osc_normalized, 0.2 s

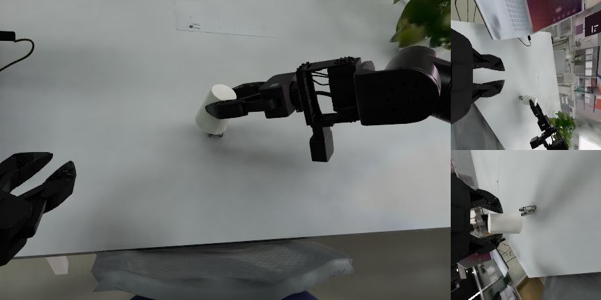R 546 48 134, 31 68 -67, -69 64 33, 58. L 383 310 216, 73 -34 -59, -42 -91 0, 25. Camera 171 201 701, 42 -24 -88, -11 -97 22

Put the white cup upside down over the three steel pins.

[0.033, -0.067, -0.015, -0.190, -0.267, 0.213, -0.04, 0.000, 0.000, 0.000, 0.000, 0.000, 0.000, 0.46]
